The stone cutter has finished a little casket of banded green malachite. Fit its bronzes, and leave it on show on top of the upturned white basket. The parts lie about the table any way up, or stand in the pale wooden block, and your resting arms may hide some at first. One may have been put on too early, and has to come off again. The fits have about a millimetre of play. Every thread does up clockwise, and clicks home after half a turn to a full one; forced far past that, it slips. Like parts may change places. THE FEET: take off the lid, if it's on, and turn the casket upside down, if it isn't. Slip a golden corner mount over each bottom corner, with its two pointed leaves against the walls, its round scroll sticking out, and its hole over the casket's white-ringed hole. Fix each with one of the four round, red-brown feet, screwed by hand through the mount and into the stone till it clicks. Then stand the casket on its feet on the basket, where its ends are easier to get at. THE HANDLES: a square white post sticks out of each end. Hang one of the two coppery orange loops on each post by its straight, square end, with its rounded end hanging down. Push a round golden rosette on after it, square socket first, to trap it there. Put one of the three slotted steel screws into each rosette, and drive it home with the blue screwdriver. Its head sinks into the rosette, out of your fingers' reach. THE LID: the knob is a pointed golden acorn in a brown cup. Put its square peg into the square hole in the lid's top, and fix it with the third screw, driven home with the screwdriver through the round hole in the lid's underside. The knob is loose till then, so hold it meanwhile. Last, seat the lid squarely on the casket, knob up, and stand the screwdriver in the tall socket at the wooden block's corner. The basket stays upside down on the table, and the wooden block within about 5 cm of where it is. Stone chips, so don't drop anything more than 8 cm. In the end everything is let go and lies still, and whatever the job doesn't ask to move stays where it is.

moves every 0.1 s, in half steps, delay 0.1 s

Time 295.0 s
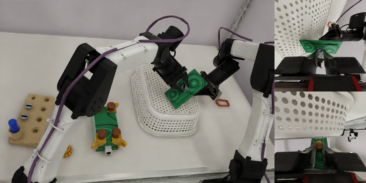C545 R576654401434568467545499410022 L569643400561573530563432536020

R503504505 L498492502
R504504503 L498492502
R504504503 L498494500
R504504503 L498492500
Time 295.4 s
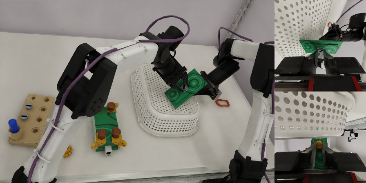C545 R576654402434568468544500410022 L569643400561573531563432536020

R504504501 L500494498
R504504501 L500494498
R502504500 L500494498
R502504500 L500494500
R502504500 L500494498
R502504500 L500494498
L500494498
L500494500
L500494498
L500494498
L500494498
L498496498
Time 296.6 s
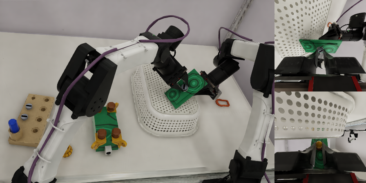C545 R576655402434568468544501410022 L570643400561573531563431536020

L498498500
L496500499
L496502499
L496504499
L496504497
L496504497
L496504497
L496504497
L496504497
L496502499
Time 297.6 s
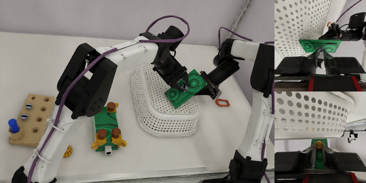C545 R577655402435569468545501411022 L570643400562572531563431536020

hold
L496500499
L496500499
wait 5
L498504502502502502490
L498508502504504503490
L496510501511514508490
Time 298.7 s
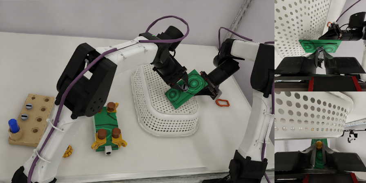C545 R577655402435569468545500411022 L570643400562572531563431535020

L496514499518524513490
L498512502527534518490
L501510504533540521490
L507506507529534519490
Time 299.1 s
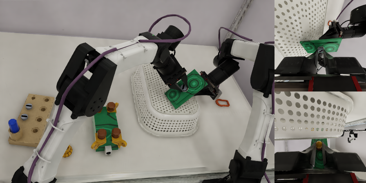C545 R577655402435568468545500411022 L569642400563571531570431518020

L515512508522526516490
L515530506510516512490
L517532511507508509490
L515532510503502507490
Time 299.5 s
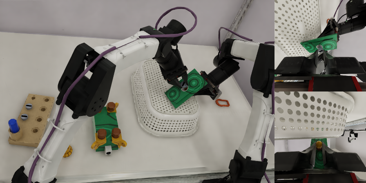C545 R577654402434568468544500410022 L568640400563571531574433504020

L515530510
L515530510
L517528509
L515526508
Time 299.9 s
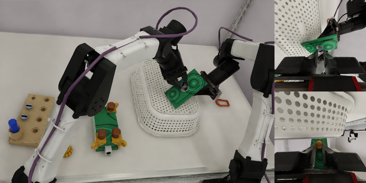C545 R577654402434568468544501410022 L568640400563572531574433504020

L511518506
R501498496 L508516501
R497496495 L504516501
R495494495 L502514500
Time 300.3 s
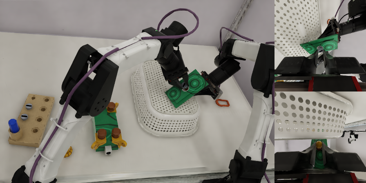C545 R578655403435569469544501410022 L570641401562572531575434503020

R495494495 L502514500
R495494495 L502512500
R495494495 L502512500
R495494495 L502512500
R495494495 L502512500
R495494495 L502512500
R495494495 L502512500
R497494495 L502510500
R497494495 L502512500
R497494495 L502510500
R497494495 L502512500
R497494495 L504510503
R497494495 L508508503498496498490
R497494495 L508508503493488495490
R497494495 L508508503485480490490
R497494495 L508508503478472486490
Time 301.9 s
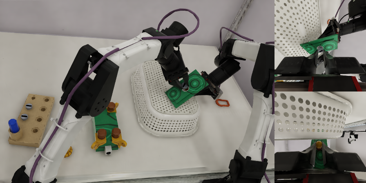C545 R578655403435570469544501410022 L570642401562572531574433506020

R495494495 L506508503472466484490
R493492495 L502510502476470486490
R492490497 L496508501481476489490
R490490496495500505490 L496510501496494497490
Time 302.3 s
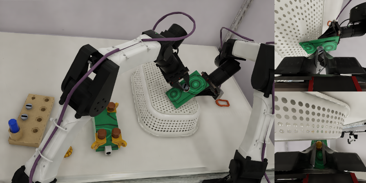C545 R579656403437571469544501410022 L571643401562572531570432521020

R490488496495500505490 L494512501507508505490
R488488496495502505490 L495514503517520511490
R488486498497502506490 L499514504524528514490
R490488498497502506490 L503512507522526514490
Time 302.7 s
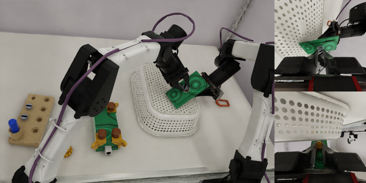C545 R579656403437571468545500410022 L571643401562572531571431517020

R490488498497502506490 L505512507517520511490
R490488498497502506490 L505512509511512506490
R490488498497502506490 L505512509508508503490
R490488498497502506490 L505512509506504501490
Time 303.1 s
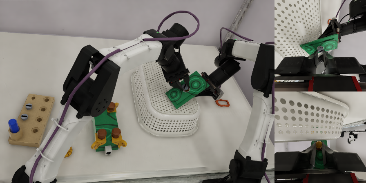C545 R579656403437571468545500410022 L571643401562572531575434506020

R490488498497502506490 L505512507
R490488498497502506490 L505512509
R490488498497502506490 L505512509
R490488498497502506490 L505512507
R490488498497502506490 L505512509
R490488498497502506490 L505512509
R490488498497502506490 L505512507
R490488498497502506490 L505512507
R490488498497502506490 L505512507
R490488498497502506490 L505512507
R490488498497502506490 L505510505500498500490
R490488498497502506490 L506508503498496498490
R490488498497502506490 L507506505493488495490
R490488498497500506490 L509504507487480490490
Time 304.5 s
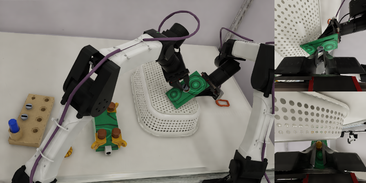C545 R579656403437571468545500410022 L571643401562572531575434505020

R490488498497502506490 L507506507480470487490
R490488498497502506490 L507506507476464484490
R490486498 L503508505478468486490
R490484498 L500510502483474489490
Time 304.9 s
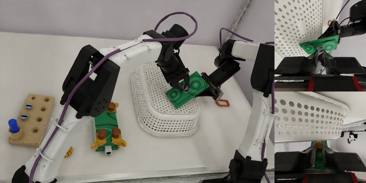C545 R579657403437570468545499410022 L571643401561573531571432520020

R490484498 L500514500496492497490
R490486498 L500516500508510503490
R490484498 L502518500517522509490
R490484498 L504518503522530514490
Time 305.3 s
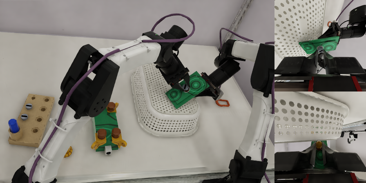C545 R579657403437570468545499410022 L571643401561572532569432522020

R490484498 L508516503521528511490
R490486498 L511516506515522508490
R490486498 L511516506509514505490
R490486498 L511516506506508503490
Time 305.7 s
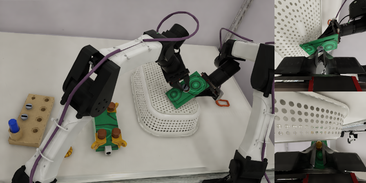C545 R579657403437570468545499410022 L571643401561573531575434507020

R490486498 L509516505504506501490
R490486498 L509516505
R490486498 L509516505
R490486498 L511516506
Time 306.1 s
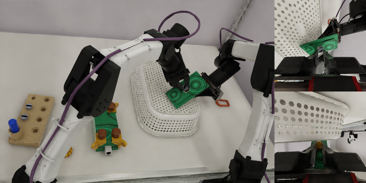C545 R579657403437570468545499410022 L571643401561573531575434506020

R490486498 L511516506
R490486498 L509516505
R490486498 L509516505
R490486498 L509516505
R490486498 L509516505
R490486498 L511516506
R490486498 L509516505
R490486498 L508516503
R490486498 L506514503500500500490
R490486498 L506512503
R490486498 L506508503498496498490
R490486498 L507506505493488495490
R490486498 L509506505487478490490
R490486498 L507506505480470487490
R490486498 L507508505476462484490
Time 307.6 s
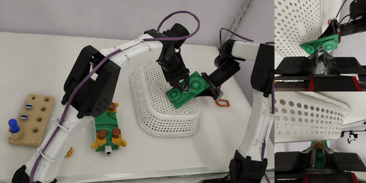C545 R579657403437570468545499410022 L571643401561573531574433512020

R490486498 L503510505480468487490
R490486498 L502512502483474489490
R490486498 L502516500496494497490
R490486498 L500518498507510505490
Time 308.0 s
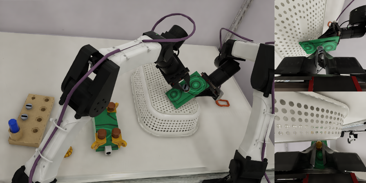C545 R579657403437570468545499410022 L571643401560573532569432525020

R490486498 L502520500515522510490
R490486498 L506522501522532514490
R490486498 L510520504519528511490
R490486498 L511518506515522508490
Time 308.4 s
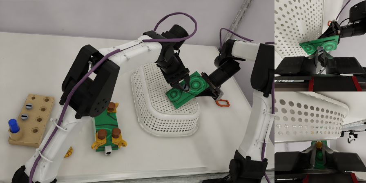C545 R579657403437570468545499410022 L571643401561573532573433513020

R490486498 L511518506509514505490
R490486498 L511520506506508503490
R490486498 L511520506504506501490
R490486498 L509518505
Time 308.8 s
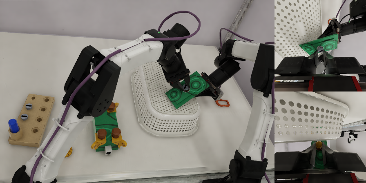C545 R579657403437570468545499410022 L571643401561573531575434507020

R490486498 L509518505
R490486498 L509518505
R490486498 L509518505
R490486498 L509520505
R490486498 L509520505
R490486498 L509520505
R490486498 L511518506
R490486498 L509518505
R490486498 L509518505
R490486498 L509518505
R490486498 L507516505
R490486498 L504514503
R490486498 L502512500
R490486498 L498508498
R490486498 L494506497
R490486498 L493504495
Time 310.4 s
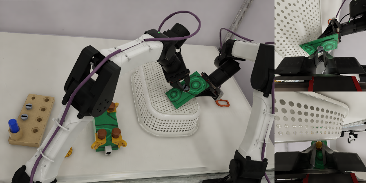C545 R579657403437570468545499410022 L571643401561573531575434506020

R490486498 L489502494
R490486498 L489500492
R490486498 L489500492
R490486500 L489500494
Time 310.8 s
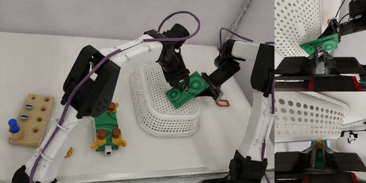C545 R579656402436570467544499410022 L571643400562572531575434506020

R492488501 L489502494
R491490503 L491502495
R491490503 L491502495
R491490503 L491502495
R491490503 L491502495
R491490503 L491504495
R491490503 L491502495
R491490503 L491502495
R491490503 L491504495
R491490503 L491502495
R491490503 L491502495
R491490503 L491502495
R491490503 L489502494
R491490503 L489502494
R491490503 L485500492
R493490503 L483498491
R493490503 L483496491
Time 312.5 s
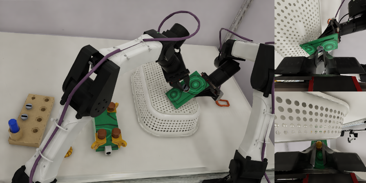C545 R578656402436569467545498410022 L571642400562572531575434506020

R495492505 L485496494
R497494506 L487500494
R497496506 L487500494
R497496506 L487500494
R497496506 L487500494
R497496506 L487500494
R497496506 L487500494
R497496506 L487500494
R497496506 L487500494
R497496506 L487500494
R497496506 L487500494
R497496506 L487500494
R497496506 L487500494
R497496506 L487500494
R497496506 L485502494
R497496506 L483502493
R497496506 L483502493498500502490
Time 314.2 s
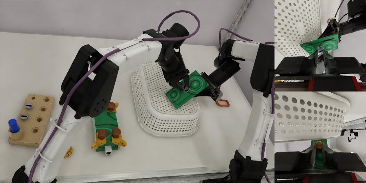C545 R578655402435568466544497410022 L570642400562572531575434505020

R499498508 L483504491
R501498508 L483504493
R501498506 L483504493
R501500506 L485504494
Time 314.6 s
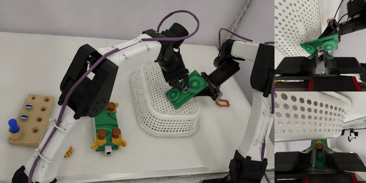C545 R577655402435568466544498410022 L570642400562572532575434505020

R501500506 L485504492
R501500506 L485506492
R501500506 L485506492
R501500506 L485506492
R501500506 L485506492
R501500504 L485506492
R501500504 L485506492495500503490
L485506492495500503490
L485506490493500503490
L485506490493500503490
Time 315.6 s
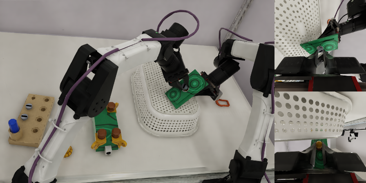C545 R577655402435568467544499410022 L570642400562572533575434505020

L485504490493500503490
L483504489493500503490
L481500489493500503490
L481500489493500503490
L481500489493500503490
L481500489493500503490
L481502489493500503490
L481502489493500503490
L482502487493500503490
L482502487493500503490
L482502487493500503490
L482502487493500503490
L482502487493500503490
L482502487493500503490
L482502487493500503490
L482502487493500503490
L480504487493500503490
L478506486493500505490
L476508486493500507490
L476512486493500509490
L474514486492498511490
L472518484492498511490
L472520484492498513490
L472522484492498513490
L472522484492498513490
L472522484492498513490
L472522484492498513490
L472522484492498513490
L472522484492498513490
L472522484492498513490
L472522484492498513490
L472522484492498513490
L472522484492498513490
L472522484492498513490
L472522484492498513490
L472522484492498513490
L472522484492498513490
L472522484492498513490
L472522484492498513490
L474518484492498511490
L476514486493498509490
L480506487495498507490
L481500489497498504490
L481496489
L481492489500500502490
L481490489
L482490487
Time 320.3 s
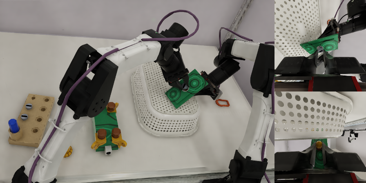C545 R577655403435568468544500410022 L570641400562571533574433504020

L482492487
L482492487
L482492487
L482492487
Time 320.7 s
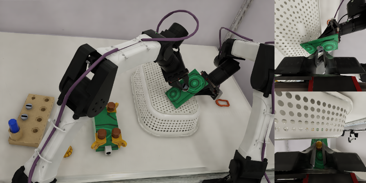C545 R577655402435568468544500410022 L570641400562571534574433504020

L483492489
R502506502 L485490490
R505512505 L483488493
R507512505505498497490 L483488493
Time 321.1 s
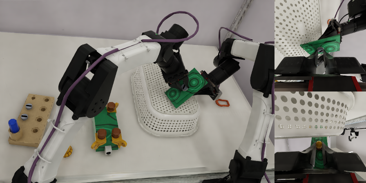C545 R576653402434567466544498410022 L570642400562571534575433504020

R507512505505498497490 L485488494
R509514505505498497490 L487490492
R507514507505498497490 L491490493
R507512505505498497490 L493492493
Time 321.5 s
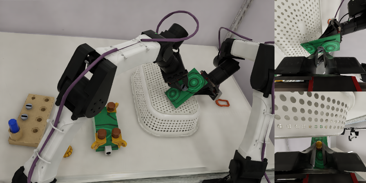C545 R576653401433566466544498410022 L569641399561572534575434504020

R507514505505498497490 L497494495
R507514505505498497490 L497494495
R507514507505498497490 L497494495
R507512507505498497490 L499494496
R507512505 L499496496
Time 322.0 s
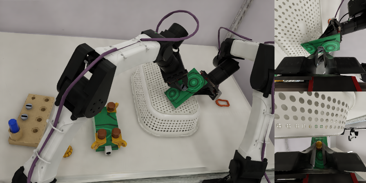C545 R576653401433566466544499410022 L568641399561572533575434504020

R507512505
R505510505
R503508505
R502506502 L505492505
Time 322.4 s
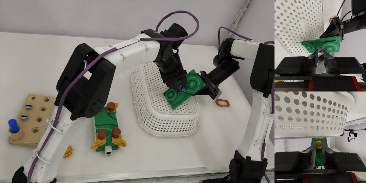C545 R577654402434568467545501411022 L567642397559575531577437506020

R499504496 L514482514507498491490
R497502493 L516482517508498489490
R497502493 L516482517508498489490
R497502493 L516482515508498489490
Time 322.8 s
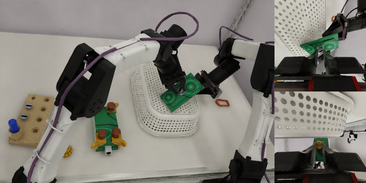C545 R577654403435569469545502411022 L566643396558576530578438506020

R497502493 L516482515507498491490
R497500493 L514484514505498491490
R497500493 L509490509503498494490
R499500496 L507492505
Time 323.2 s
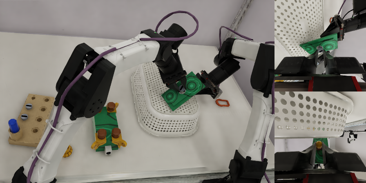C545 R577654403435569469545502411022 L567642398560573532576435505020

R499500496 L505494505
R499500496 L504496503
R498498498
hold
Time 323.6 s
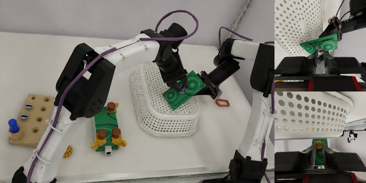C545 R577655403435569468545500411022 L568641398560573533576435505020

hold
hold
hold
hold
L500504498
